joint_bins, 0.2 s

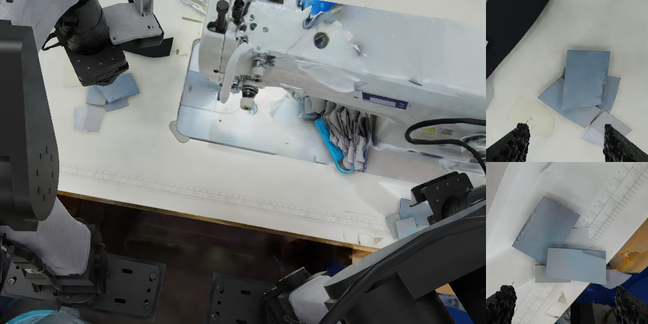R joints -51 87 53 -54 -2 7, 161 -332 63, 4 -1 -100, -86 -52 -3, 67. L joints 9 98 65 -54 0 62, 302 189 68, 5 0 -100, -80 -60 -4, 52. Camera -3 -2 708, 30 -7 -95, 17 -98 12

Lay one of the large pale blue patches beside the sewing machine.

128 131 127 130 128 131 179 128 130 127 130 127 130 141
